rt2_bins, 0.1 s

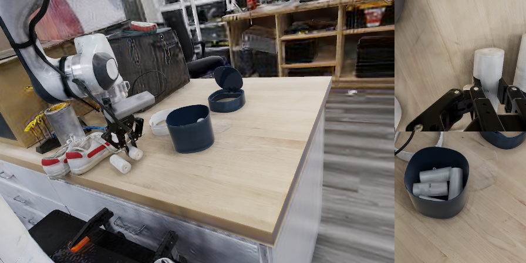R 434 190 26, -2 -1 -100, -95 30 1, 23. Camera -29 -405 423, 72 52 -47, 48 -85 -20

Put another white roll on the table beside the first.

0 128 128 128 128 128 128 254
